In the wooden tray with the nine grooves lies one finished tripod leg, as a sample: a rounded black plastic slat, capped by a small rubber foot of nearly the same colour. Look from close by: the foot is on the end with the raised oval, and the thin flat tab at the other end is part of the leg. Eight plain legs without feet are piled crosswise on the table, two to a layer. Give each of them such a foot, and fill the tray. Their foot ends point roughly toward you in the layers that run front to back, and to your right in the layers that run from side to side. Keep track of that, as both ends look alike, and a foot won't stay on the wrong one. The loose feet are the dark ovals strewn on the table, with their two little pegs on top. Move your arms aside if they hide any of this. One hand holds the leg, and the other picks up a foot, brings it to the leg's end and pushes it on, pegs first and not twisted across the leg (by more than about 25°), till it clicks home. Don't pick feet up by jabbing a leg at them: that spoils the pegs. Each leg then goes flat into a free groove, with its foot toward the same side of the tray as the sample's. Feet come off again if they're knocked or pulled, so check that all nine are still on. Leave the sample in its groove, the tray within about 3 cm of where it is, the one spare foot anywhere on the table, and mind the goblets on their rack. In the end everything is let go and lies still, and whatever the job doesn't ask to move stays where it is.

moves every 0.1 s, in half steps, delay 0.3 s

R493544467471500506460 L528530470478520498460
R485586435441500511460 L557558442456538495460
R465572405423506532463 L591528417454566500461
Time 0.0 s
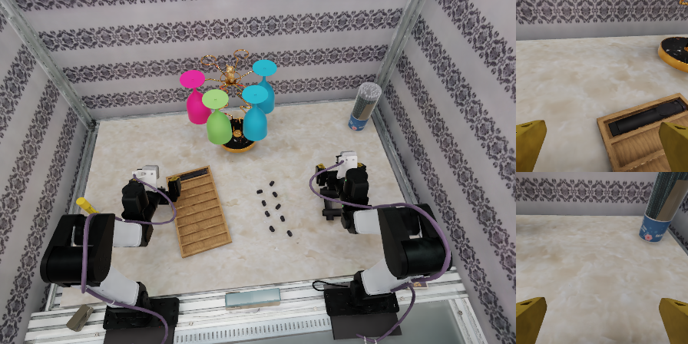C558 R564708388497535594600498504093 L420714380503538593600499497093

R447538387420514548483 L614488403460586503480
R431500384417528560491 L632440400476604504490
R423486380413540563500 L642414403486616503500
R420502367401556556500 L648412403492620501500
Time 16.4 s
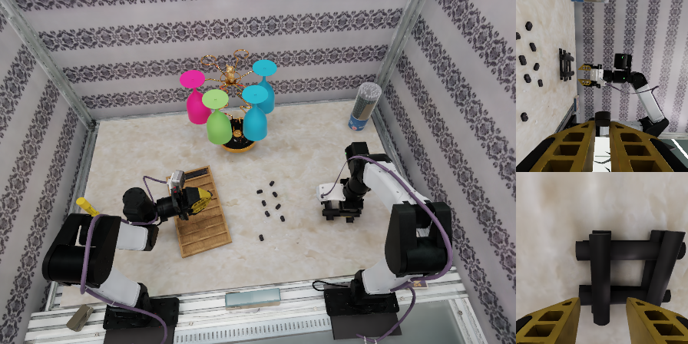C558 R565718354492600504500496600036 L467691350596501528501400502009

R498500496
hold
hold
hold
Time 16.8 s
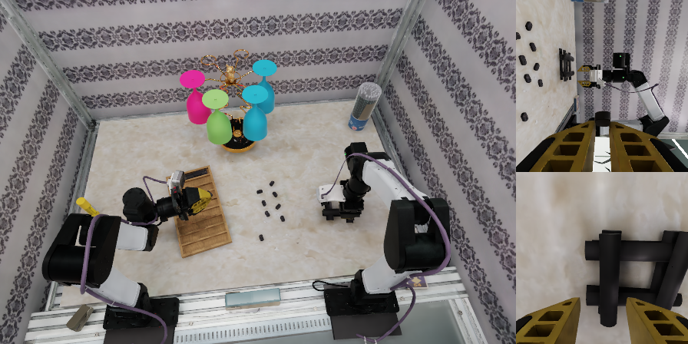C558 R566719352492600499500501600036 L467691350596501528501400502009

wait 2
R499502508504500502500
R501506512
R507514519506498502500
R508522525508496503500
R508530527508496503500
R504536524508496503500
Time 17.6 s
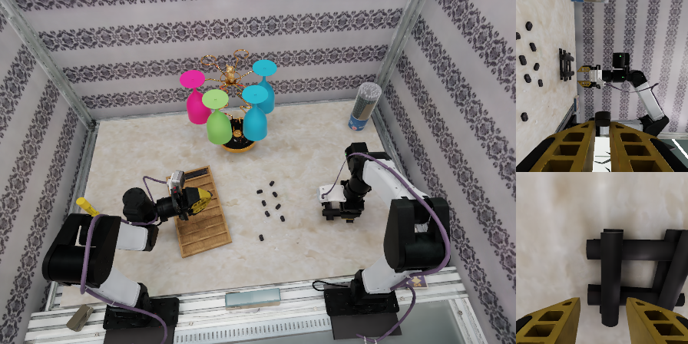C558 R566719352492600498500502600036 L467691350596501528501400502010

R501542512506496502500
R498544502502498502500
R496538494
R496530496
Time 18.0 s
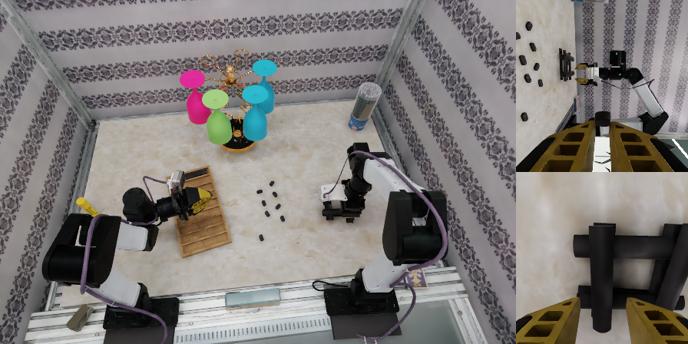C558 R568723355492600499500501600036 L467691350596501528501400502010

R496520498
R496516498
R496516496
R496516494
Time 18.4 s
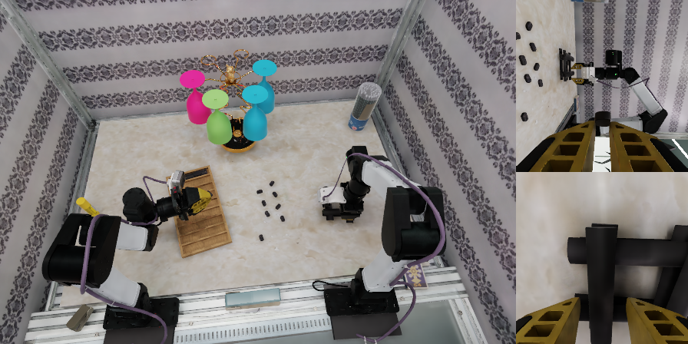C558 R568727355492600498499502600036 L467691350596501528501400502010

R498512496
R498504500
hold
hold
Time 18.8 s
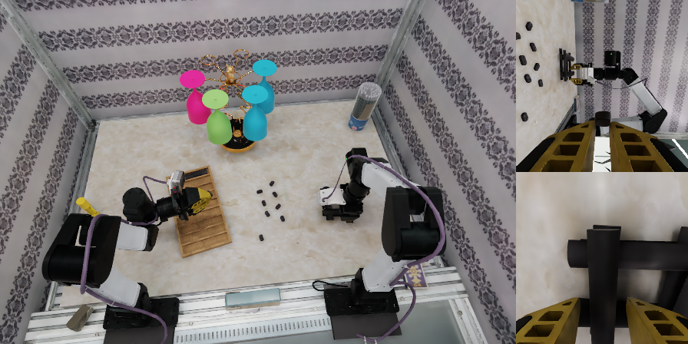C558 R568728354492600498499501600036 L467691350596501528501400502010

R500500498498498500463
R500500498498498500463
R500500498498500500482
R500498500500500500482
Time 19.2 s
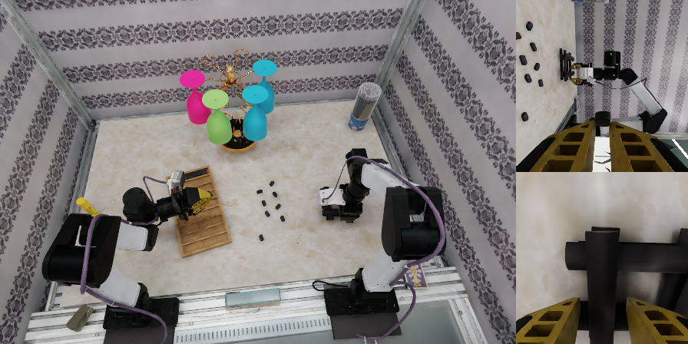C558 R568729354491600499499501600036 L467691350596501528501400502010

R500498500500500500482
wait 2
R501488488494500500490
R502478476490500499490
R499454484490508497490
R496432496496516496490
R481422511499548492490
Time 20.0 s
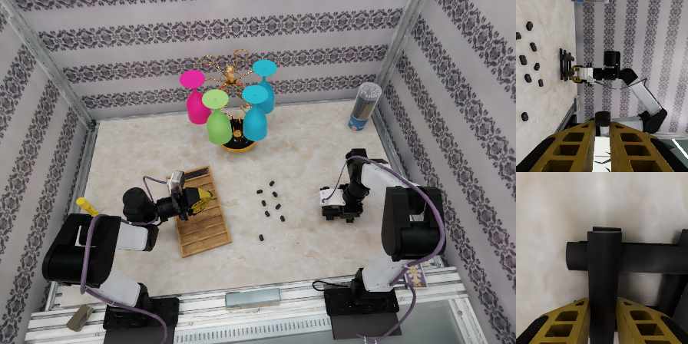C558 R568729354491600498498502600019 L467691350596501528501400502010

R469426512499578488490
R453436508497610486490
R450446504495632484490
R451448506497648482490 L518500503504498498500
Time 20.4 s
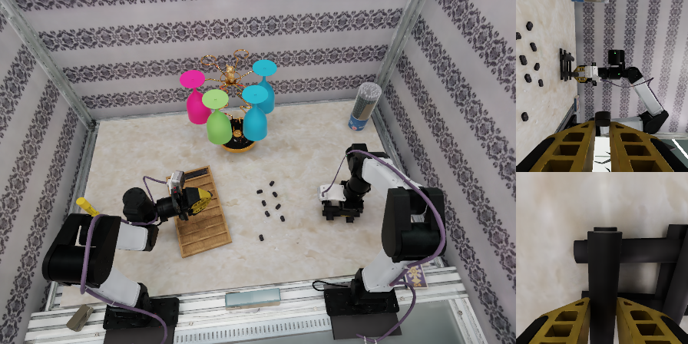C558 R566723354491600496509505599019 L467691350596501528501400502010

R453450510498656480490 L533502509506496498500
R453454512502660480490 L578516504504506498500
R453460512502662480490 L619534497502516498500
R455468511501664482490 L651544496500524500500
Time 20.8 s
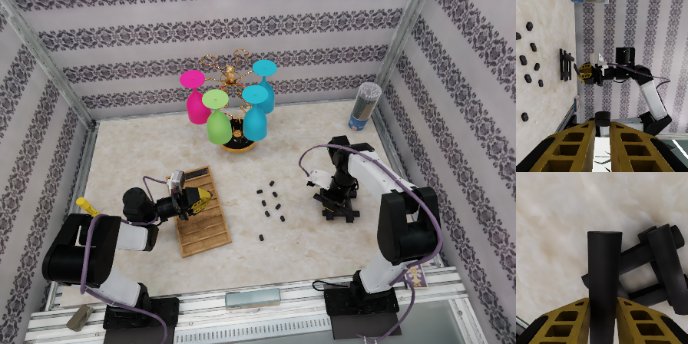C558 R556716356495600497561506579019 L468691350596501528501400502010

R455468513503664482490 L664538501504524498500
R455466515509666483490 L656526508510520497500
R453464514511664483490 L644524511510518497500
R453466516513658485490 L609514521510510495500
